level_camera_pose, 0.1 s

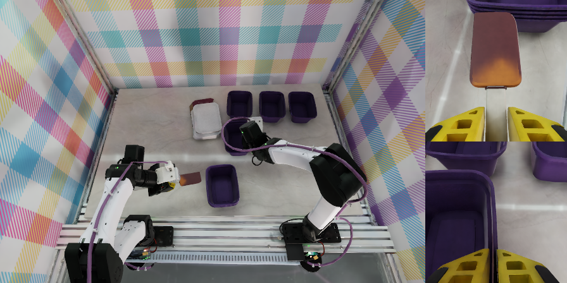R 136 860 542, -1 69 72, 100 -2 3, 5. L -182 823 329, 58 79 21, 20 11 -97, 16. Camera 947, -3 85 52, 100 4 0
R534715385499569572600498503005 L455706332558579521520511403016

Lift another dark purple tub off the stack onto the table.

R533719386495570572600501505032 L454705333559576525522514404000
